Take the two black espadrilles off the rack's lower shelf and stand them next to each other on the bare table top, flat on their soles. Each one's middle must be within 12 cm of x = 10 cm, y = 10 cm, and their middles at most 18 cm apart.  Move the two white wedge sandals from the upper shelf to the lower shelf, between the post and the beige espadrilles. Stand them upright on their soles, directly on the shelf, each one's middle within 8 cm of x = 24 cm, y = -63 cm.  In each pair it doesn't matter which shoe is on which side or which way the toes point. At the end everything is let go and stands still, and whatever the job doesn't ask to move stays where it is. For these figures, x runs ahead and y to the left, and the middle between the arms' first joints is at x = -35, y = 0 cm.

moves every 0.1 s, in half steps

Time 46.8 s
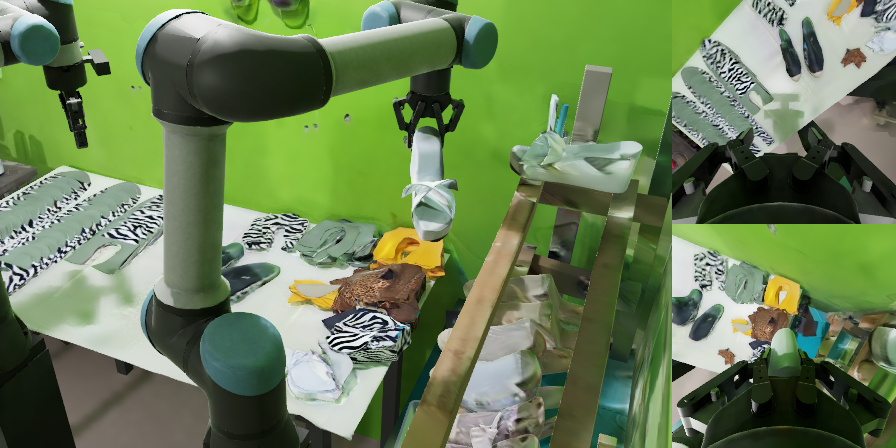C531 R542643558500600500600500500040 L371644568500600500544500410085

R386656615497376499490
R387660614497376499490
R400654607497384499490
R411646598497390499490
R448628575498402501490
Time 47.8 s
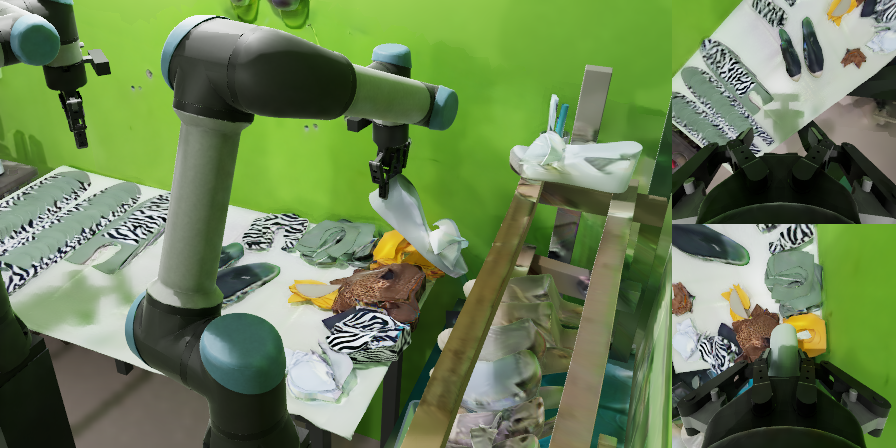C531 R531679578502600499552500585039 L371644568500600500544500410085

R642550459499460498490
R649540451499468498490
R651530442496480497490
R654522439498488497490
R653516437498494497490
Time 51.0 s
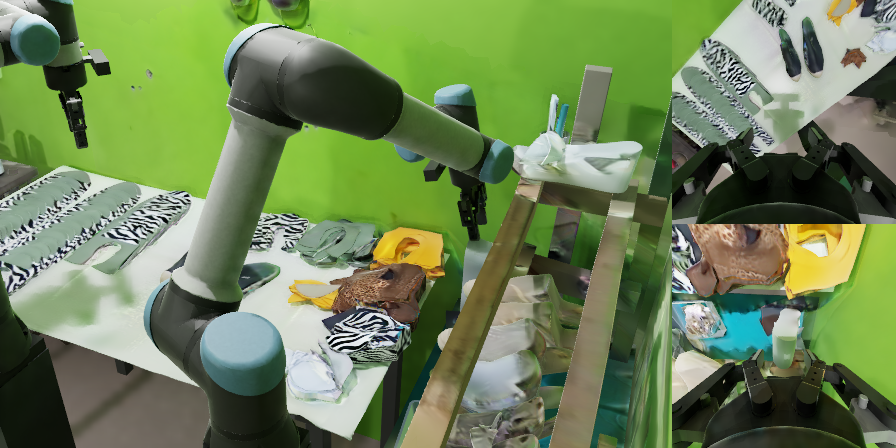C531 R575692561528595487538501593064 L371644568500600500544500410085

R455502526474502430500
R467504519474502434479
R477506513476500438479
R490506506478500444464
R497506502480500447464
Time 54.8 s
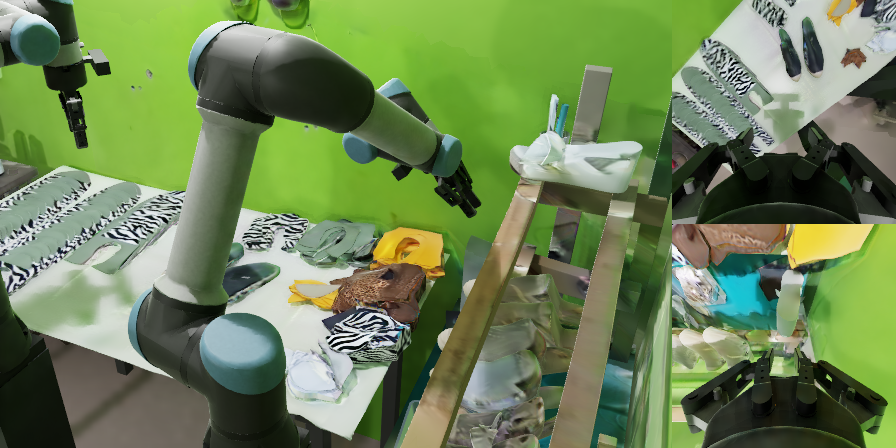C531 R571675561560576475539500592035 L371644568500600500544500410085

R474276478524510551524
R481266474525510553521
R490266469528510553523
R497266465528510553521
R521290456526510550520
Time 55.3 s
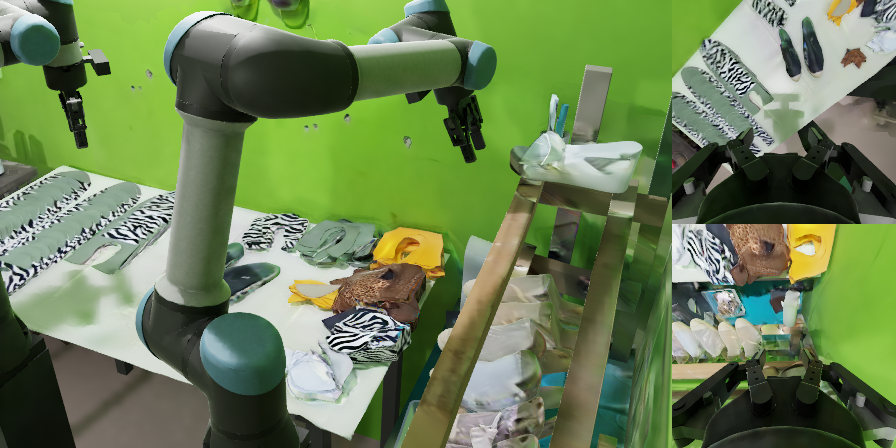C531 R569642558535592483543500590061 L371644568500600500544500410085

R544312448524510546517
R585354431520508539510
R620388419519508533507
R654428406516506528500
R678456400513506523500
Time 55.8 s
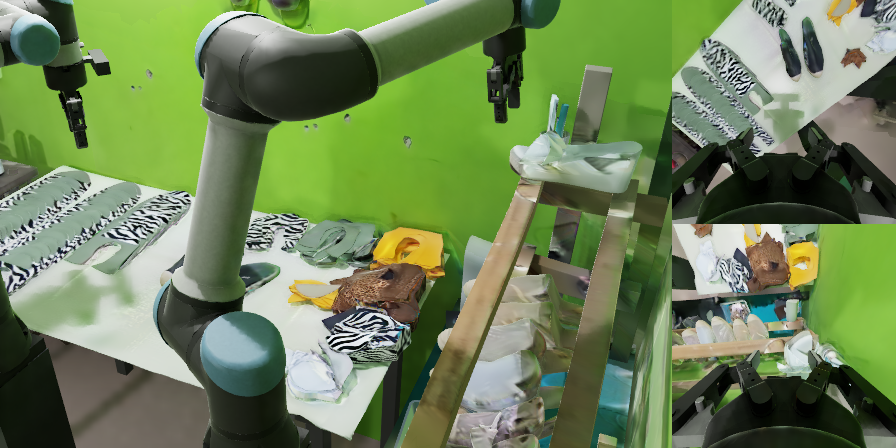C531 R582621548515599492547500588075 L371644568500600500544500410085

R692474397512504521500
R701486396510504517500
R694496416508504514500
R686502434507504512500
R669508462505504509500
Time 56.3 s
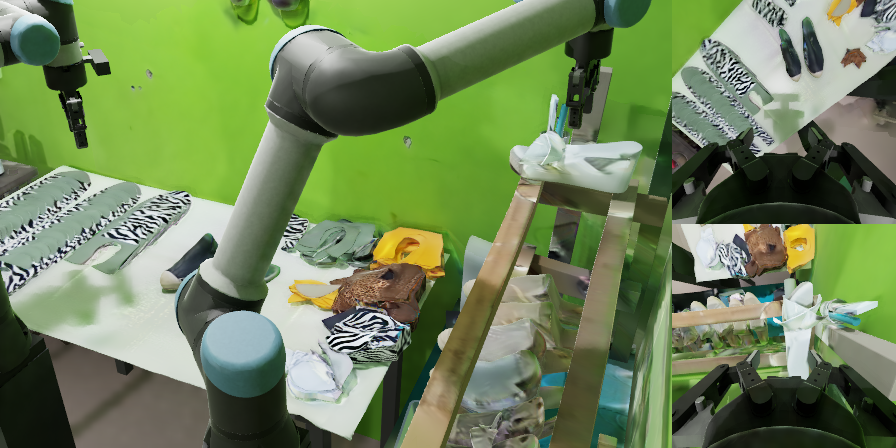C531 R611619535506600496550500587075 L371644568500600500544500410085

R653512483503504505500
R623512495
R595512502
R563510501
R538508502
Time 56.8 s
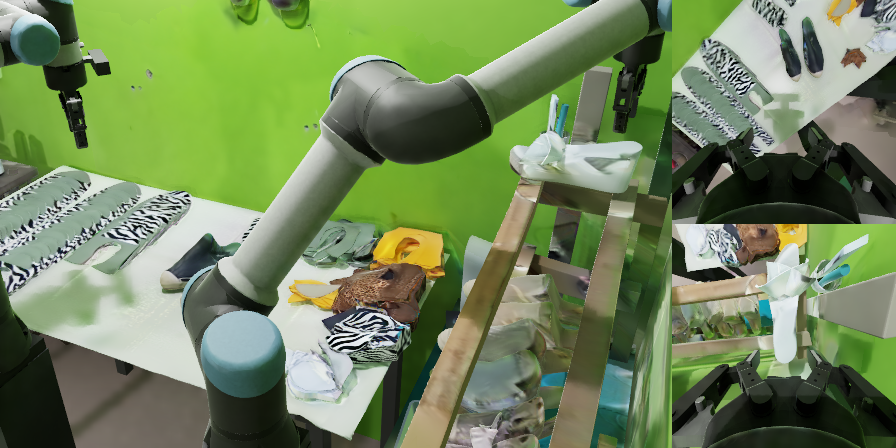C531 R628620534504600497551500586075 L371644568500600500544500410085

R521506500
R511504499
R506502499
hold
hold
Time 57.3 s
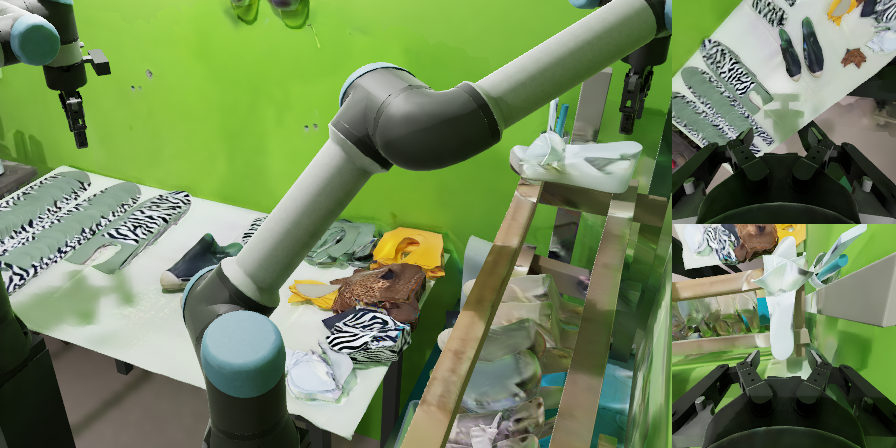C531 R630621534504600497551500586075 L371644568500600500544500410085

hold
hold
hold
hold
hold
R497496499
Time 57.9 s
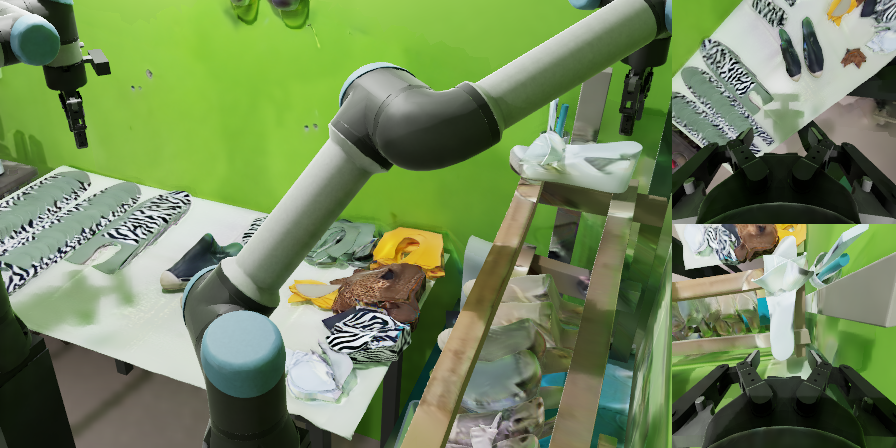C531 R630621534504600497551501586075 L371644568500600500544500410085

R497496499
hold
hold
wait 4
R490500499
R479498496
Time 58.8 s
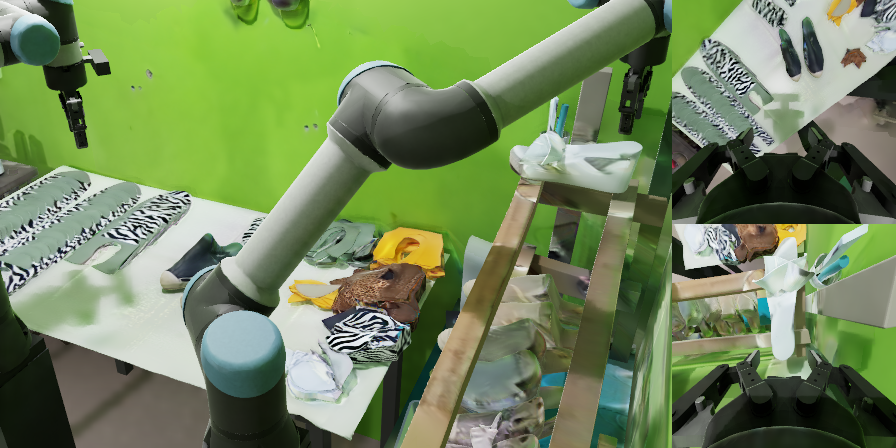C531 R630621534504600497551500586075 L371644568500600500544500410085

R445494492
R413490489500498500500
R372490501498496497500
R339490515497496495500
R313494543495494491500
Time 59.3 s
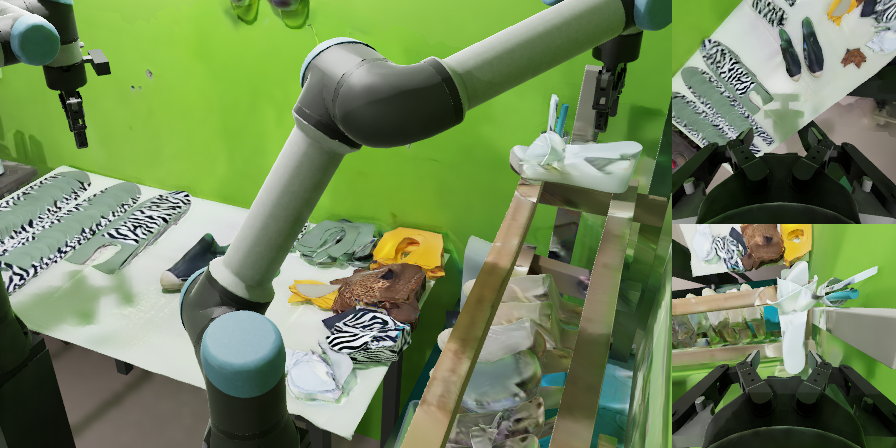C531 R616619534505600497550500587075 L371644568500600500544500410085

R297500568493494488500
R289504586493494483500
R285508598492496482500
R299530599491496480500
R313548596491498480500
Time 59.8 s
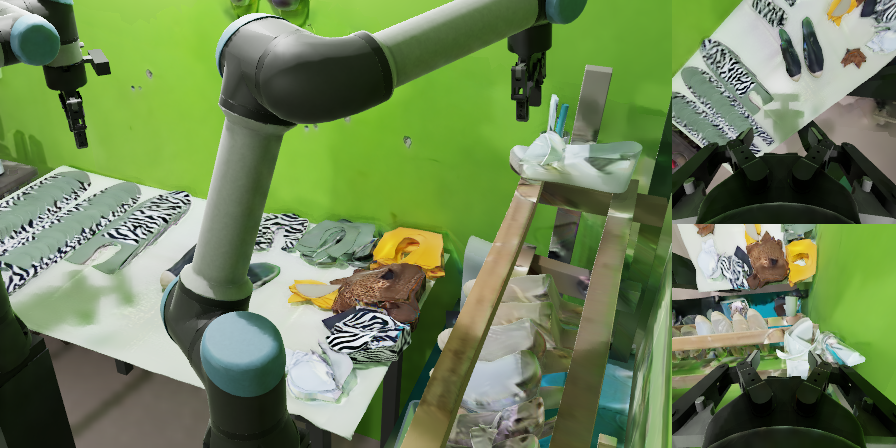C531 R585620546513599493548500588075 L371644568500600500544500410085

R349590587492498477500
R380622577492498477500
R421660563492500474505
R451688551492500474505
R472706543494502473507
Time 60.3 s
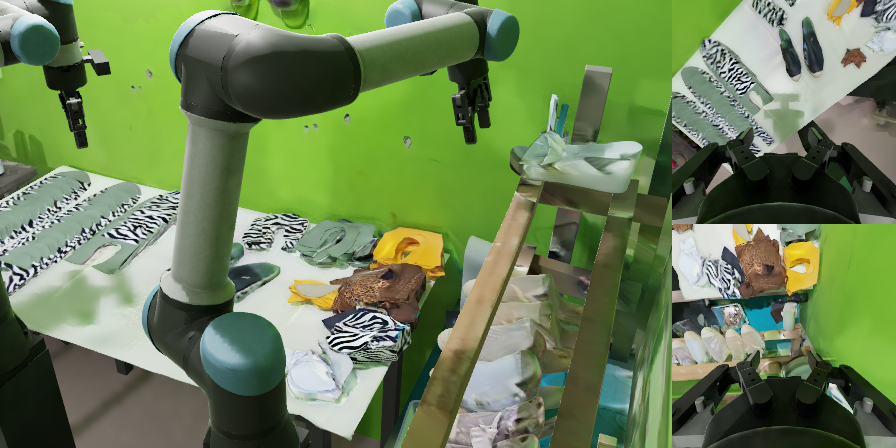C531 R569639558526596489547498588077 L371644568500600500544500410085

R484718537495502475507
R493720532493502476506
R498718529494502478505
R506696519495502482500
R514676513497502486500
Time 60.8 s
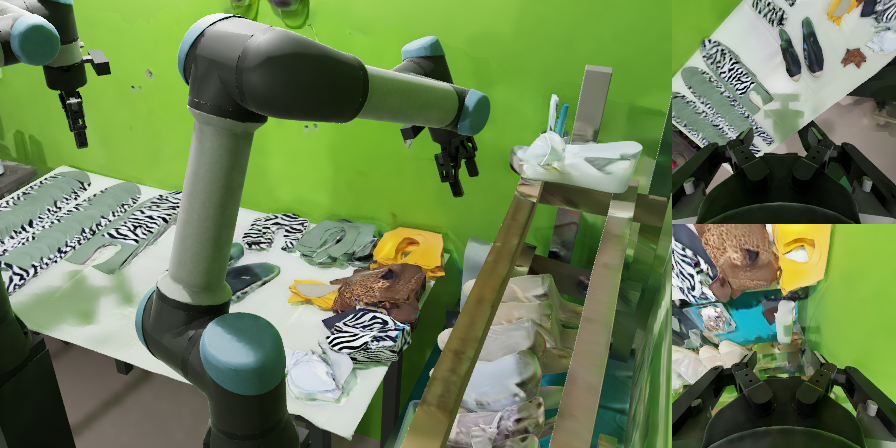C531 R568669563537592486547494588084 L371644568500600500544500410085

R523654503497500490500
R529638495
R530612492
R528590489
R520562491
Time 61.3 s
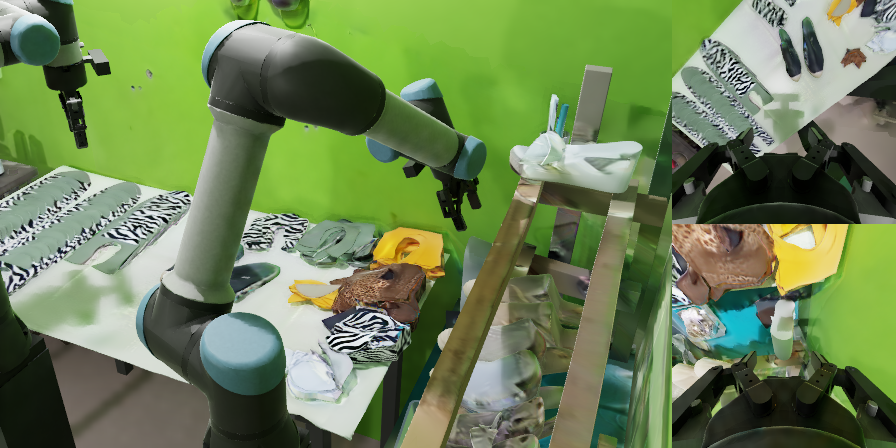C531 R572688563541590486547492588085 L371644568500600500544500410085

R514542492
R509526495
R505518497
R503512496
R501510497
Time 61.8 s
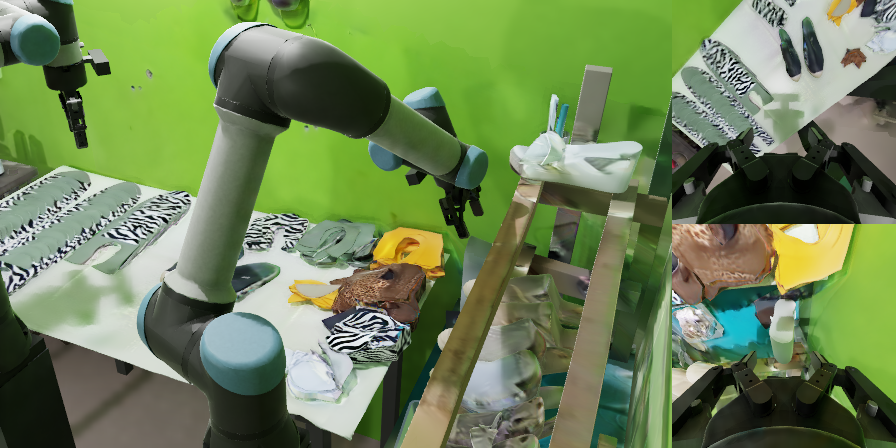C531 R573691562541590486547493588085 L371644568500600500544500410085

R501508497
R501506497
R500504500
hold
hold
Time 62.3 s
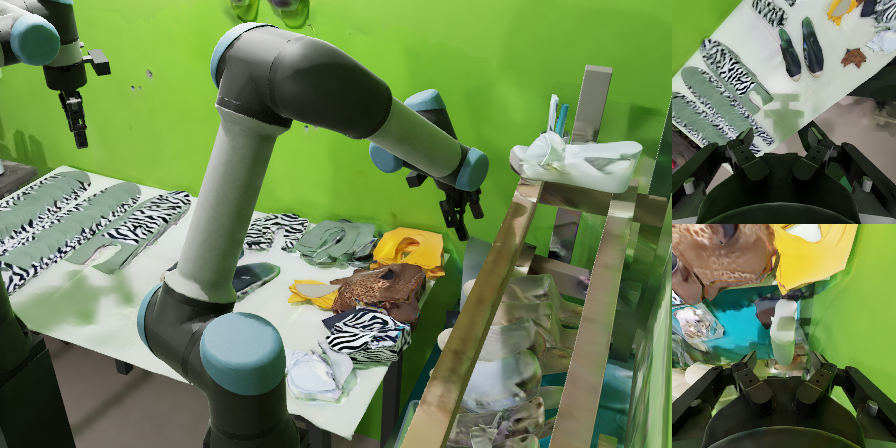C531 R573692562540590485547493588085 L371644568500600500544500410085

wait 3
R504508500
R508518498
R517538493
R526558490
R530568488
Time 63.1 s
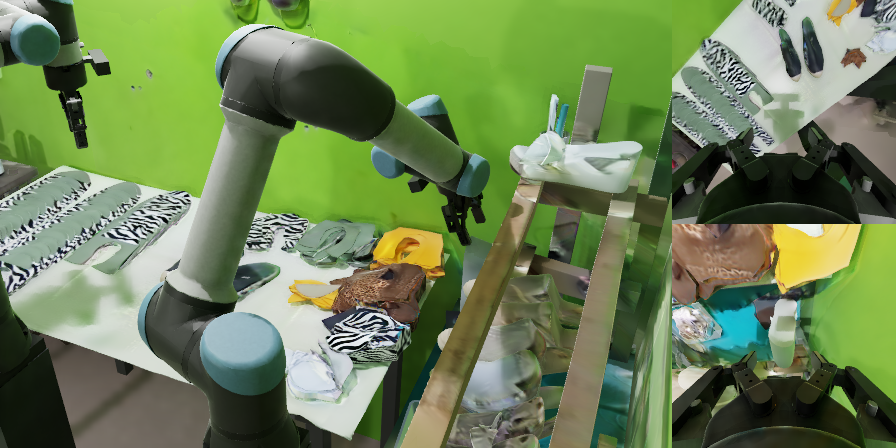C531 R575696561540590485547493588085 L371644568500600500544500410085

R532574487
R529568486
R525560488
R522554490
R520550491
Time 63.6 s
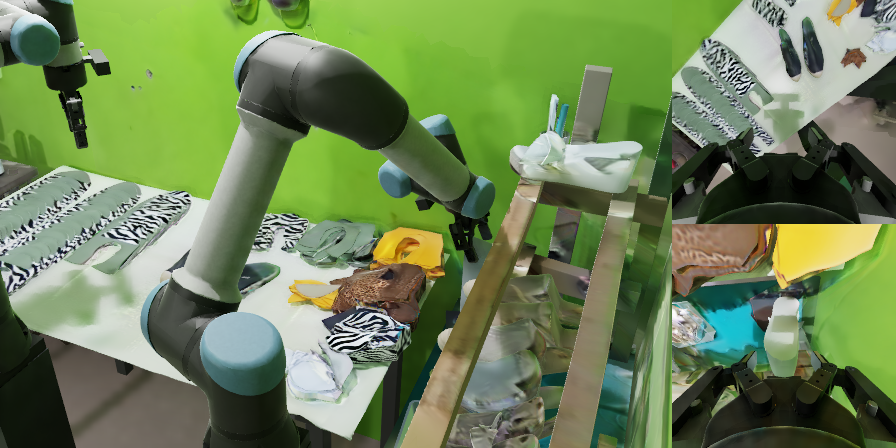C531 R579705560540590485547493588085 L371644568500600500544500410085

R518544492
R516540491
R510530494
R507520496
R505514497501500502460
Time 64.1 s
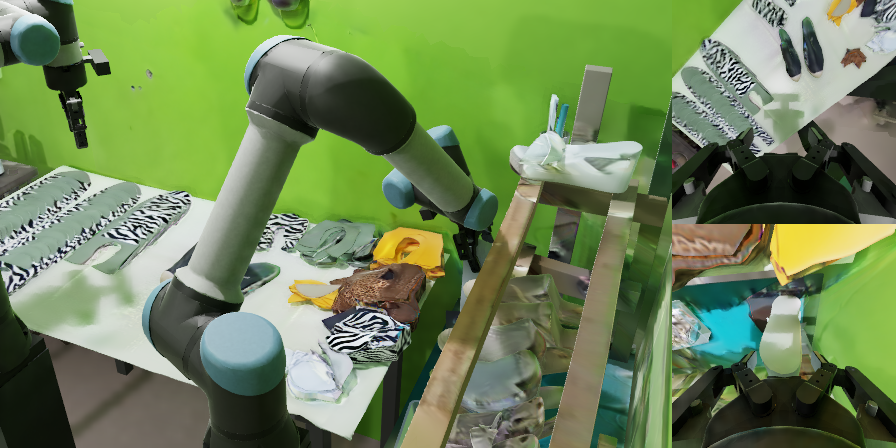C531 R581710559540590485547493588085 L371644568500600500544500410085

R503510496501500502460
R501506497500500500460
R501504497
R501504497500500500460
R499504498500500500460
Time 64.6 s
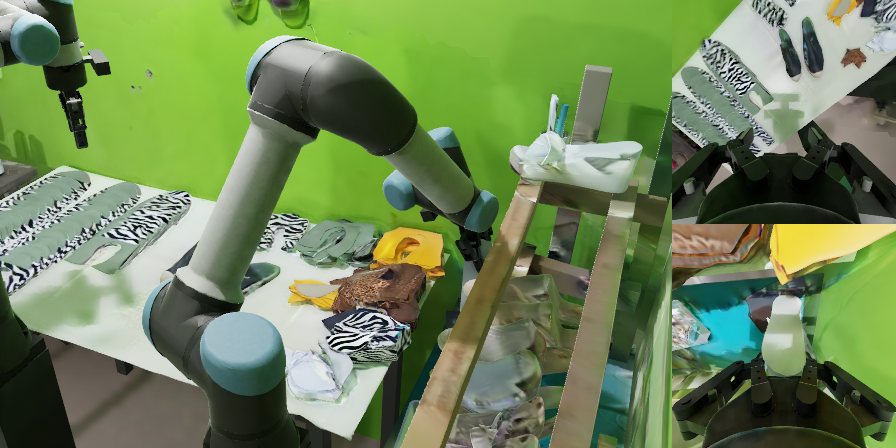C531 R582711559541590486547493588046 L371644568500600500544500410085

R499504498500500500460
R499504498498500501460
R499504498499500503460
R499504498499500503460
R494496501501500502460
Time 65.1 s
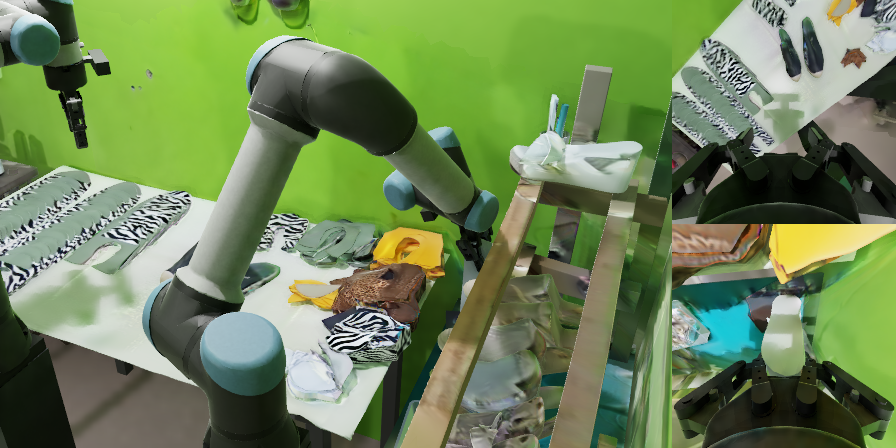C531 R582710559541590486547493588044 L371644568500600500544500410085

R490486503
R482472505
R477460508
R475446512499500498490
R475434512
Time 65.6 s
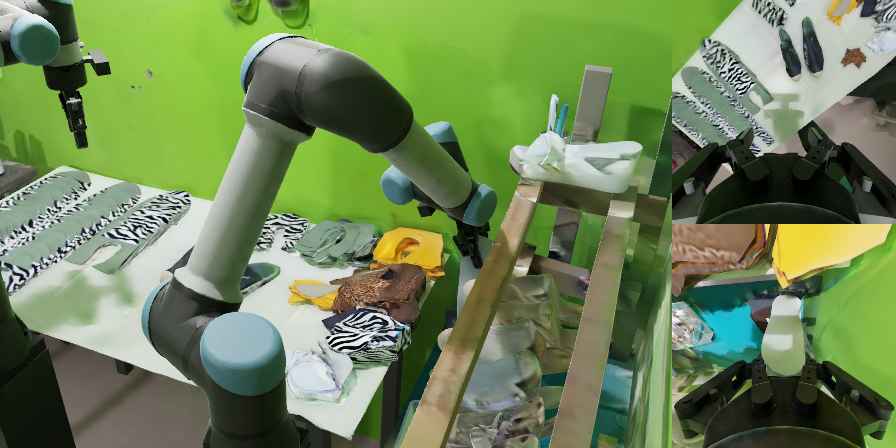C531 R579707559540591485547493588044 L371644568500600500544500410085

R478408510495498498490
R483384510493496499490
R482362508490494499490
R482344508489492497490
R475336509486492492490
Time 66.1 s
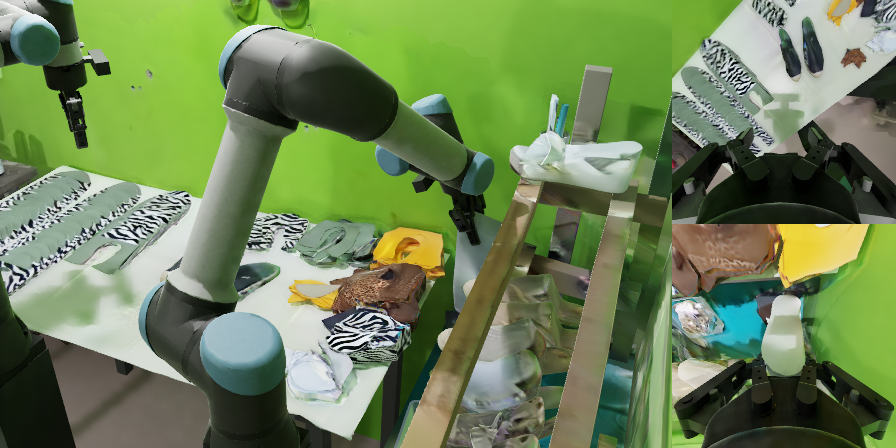C531 R576692560540590482546498589044 L371644568500600500544500410085

R467332511484492484490
R456332516483492473490
R446334519480492465490
R437348522478492453490
R430360526475492443490
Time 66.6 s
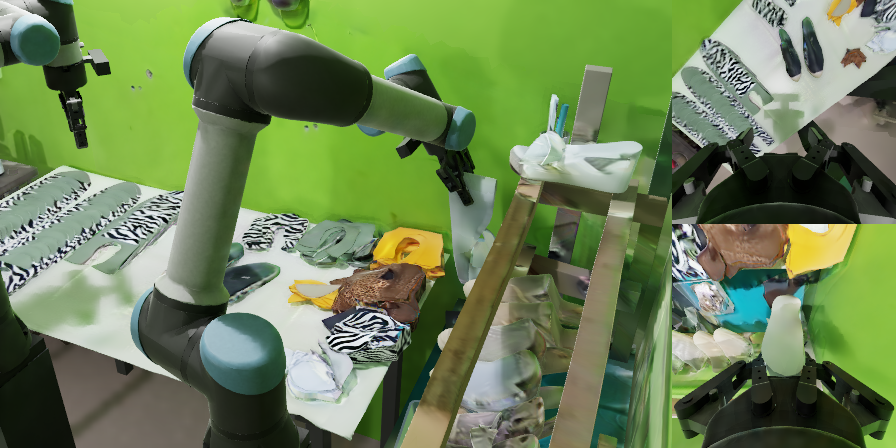C531 R570670562553581475542501591044 L371644568500600500544500410085

R426386528474494434490
R427408530471494429490
R429428529473496428490
R431444528471496429490
R442460523478496441490
